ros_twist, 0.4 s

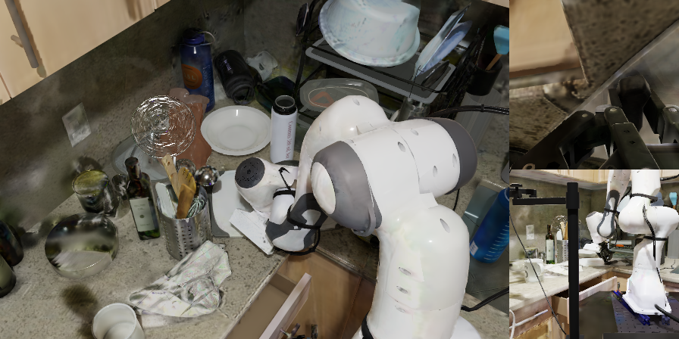R 481 130 177, 28 -31 -91, 74 68 0, 26. Camera -274 239 1206, 68 -1 -73, -2 -100 0

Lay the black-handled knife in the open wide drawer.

twist: {linear: {x: -0.003, y: 0.013, z: 0.058}, angular: {x: 0.00, y: 0.00, z: 0.00}}
gripper: {position: 0.000}
